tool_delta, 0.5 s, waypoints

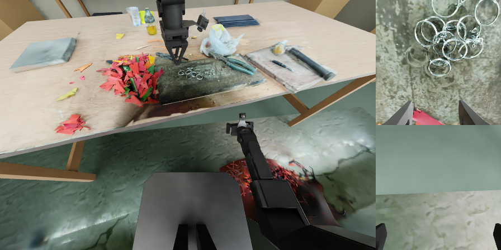R 306 569 343, 10 54 83, 99 -17 -1, 99. L -42 205 397, 0 100 1, 28 1 -96, 41. Base. Camera 280, 0 86 50, 100 0 0

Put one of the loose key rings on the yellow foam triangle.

R501501500499500500500 L505501504501500499501 B500500500
